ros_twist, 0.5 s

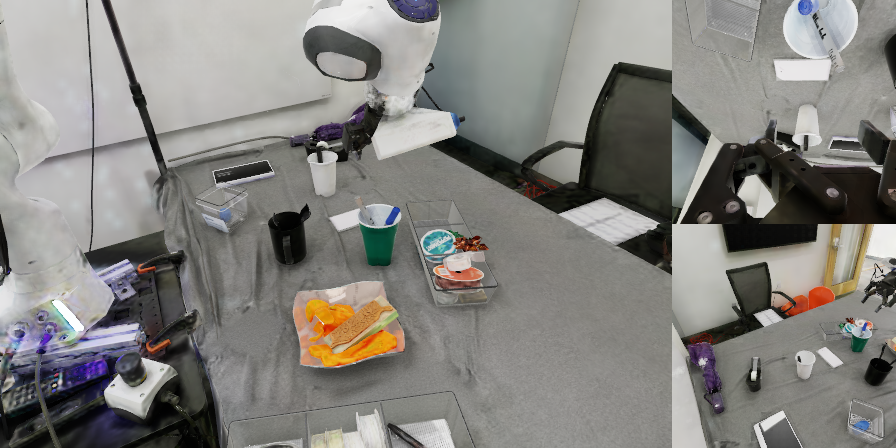R 627 -88 271, 17 54 -82, -98 15 -10, 77. Camera 242 -737 606, 33 76 -56, 90 -44 -6

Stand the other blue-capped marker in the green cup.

twist: {linear: {x: 0.001, y: -0.001, z: -0.001}, angular: {x: 0.01, y: 0.00, z: 0.00}}
gripper: {position: 0.084}
